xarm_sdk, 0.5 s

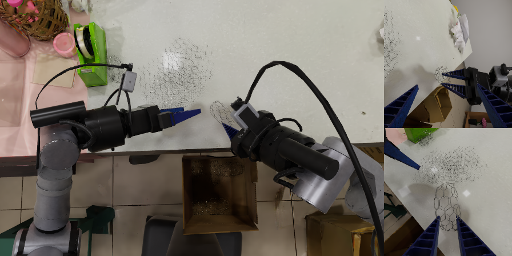R 369 -62 96, 43 58 -69, 80 -61 -2, 30. L 374 42 154, 41 -87 -29, -21 -39 90, 103. Camera 229 18 808, 16 2 -99, 9 -100 0
right.set_servo_cartesian([369.5, -61.6, 95.8, -178.6, -46.2, 51.7])
right.set_gripper_position(247)
left.set_servo_cartesian([373.8, 42.0, 154.2, 107.8, -19.8, 19.0])
left.set_gripper_position(850)

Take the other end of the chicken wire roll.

right.set_servo_cartesian([383.0, -51.3, 115.8, -180.9, -55.8, 62.4])
right.set_gripper_position(128)
